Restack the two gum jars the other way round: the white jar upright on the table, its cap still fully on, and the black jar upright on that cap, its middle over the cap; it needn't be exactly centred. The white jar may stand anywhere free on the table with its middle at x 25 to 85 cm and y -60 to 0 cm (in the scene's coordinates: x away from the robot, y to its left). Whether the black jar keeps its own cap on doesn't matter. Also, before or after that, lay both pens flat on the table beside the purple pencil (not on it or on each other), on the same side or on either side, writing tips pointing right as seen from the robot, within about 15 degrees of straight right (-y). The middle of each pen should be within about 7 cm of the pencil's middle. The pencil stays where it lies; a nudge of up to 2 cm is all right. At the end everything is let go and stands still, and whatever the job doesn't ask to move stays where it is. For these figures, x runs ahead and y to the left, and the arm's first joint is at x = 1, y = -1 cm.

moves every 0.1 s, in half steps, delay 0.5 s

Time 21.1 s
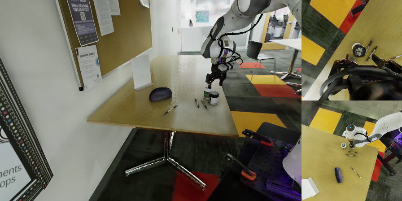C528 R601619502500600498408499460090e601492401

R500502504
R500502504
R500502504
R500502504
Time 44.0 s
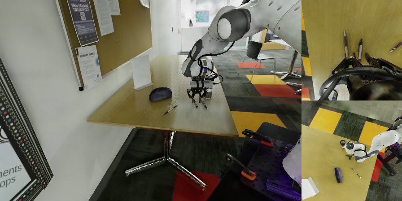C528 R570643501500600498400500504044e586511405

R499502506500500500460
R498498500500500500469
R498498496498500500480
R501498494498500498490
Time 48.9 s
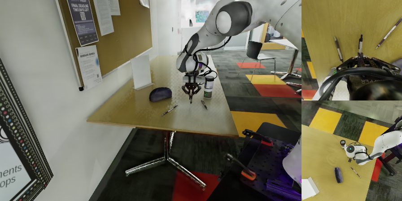C528 R557635498500600499402500521009e581506400

R494550481506526503491
R512548499506516503491
R516540506506510503491
R509524507504508502491
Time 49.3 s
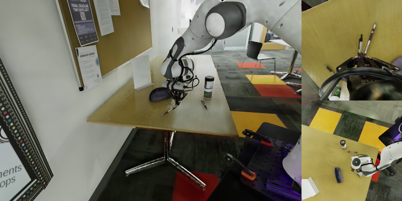C528 R533637482501600498416502554009e569506392

R503510508504506504491
R499500510504506504491
R499498510504506504491
R499500508504506504491
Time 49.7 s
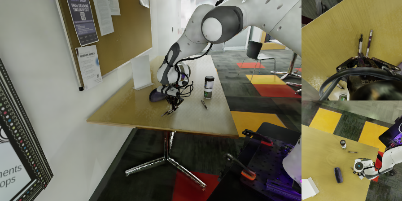C528 R529644477502600498423502564009e565508389

R499500508504506504491
R501500506504504504491
R504500504
R504500500
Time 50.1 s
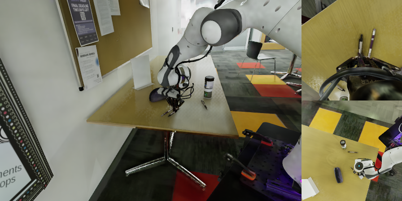C528 R530646477502600498423503564009e565510390

R504500496
R503500494
R503500494
R500498496
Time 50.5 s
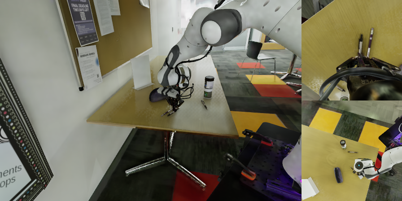C528 R529646478500600500425500566009e565510390

R501498494
R501498494
R501498494
R501498494500500500516
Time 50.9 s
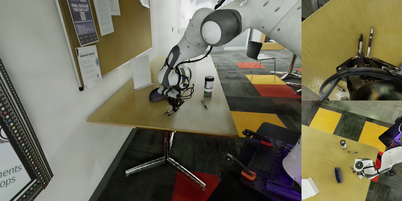C528 R530646479500600500425500567009e565510390

R501498494500500500516
R501496494498500500516
R500494496498500500507
R502458498
R504420500500498500500
R549408515500480500500
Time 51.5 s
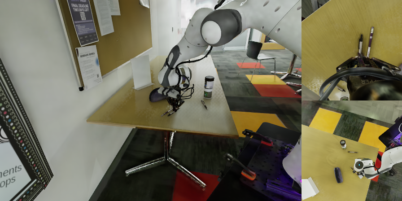C528 R530646479500600500425499566014e565510390

R594408526498462498500
R643432535496446498500
R671454540494438495500
R678474544494434497519
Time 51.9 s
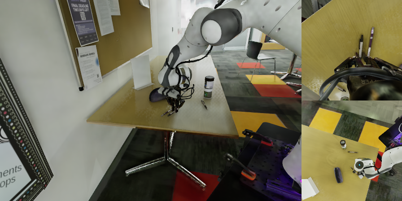C528 R530645478500600501425499566025e565508390

R670486546496432500519
R654496544496432500516
R644500547498434500506
R612504542500444500500
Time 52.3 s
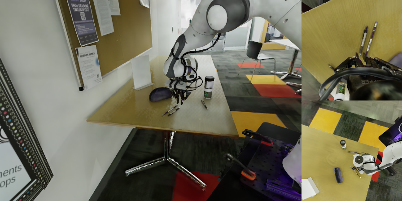C528 R542634483499600502414498551025e571500390

R587506537502456500500
R545502529502472500500
R516498522502484500500
R498496518502490500500
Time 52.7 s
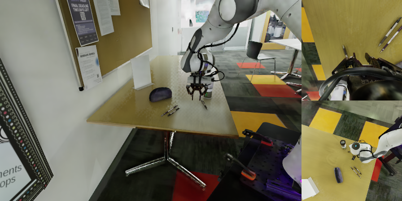C528 R570632490500600500402500520044e583496396

R492496517504494498500
R496496520
R502494520
R502496516
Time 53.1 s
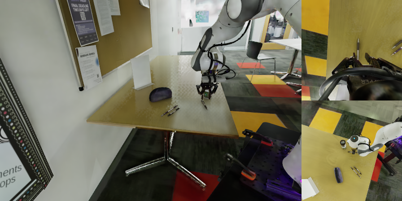C528 R584633493500600499400500500044e591496400

R503496514
R501500508
R500502504
hold
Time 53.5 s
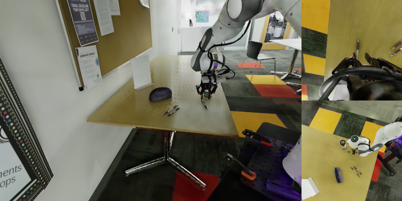C528 R583633494500600499400500497044e592496400

R498504500
hold
hold
hold
